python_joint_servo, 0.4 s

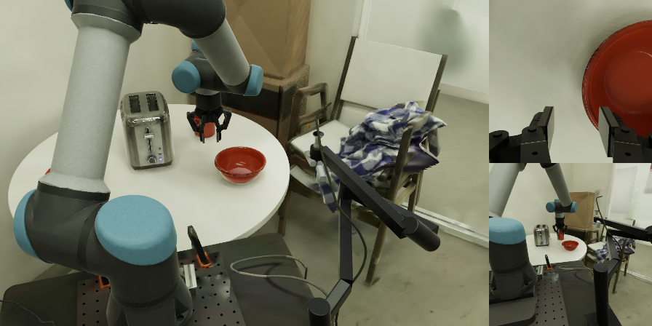R joints -215 -54 97 -134 -91 -25, 600 -255 156, 0 -1 -100, -17 -99 1, 36. Camera -537 -5 834, 79 -25 -55, -30 -95 1
arm.servo_j([-3.748, -0.939, 1.697, -2.338, -1.582, -0.437])
arm.gripper.move(0.036)

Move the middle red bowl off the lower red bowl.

arm.servo_j([-3.785, -0.922, 1.669, -2.321, -1.565, -0.474])
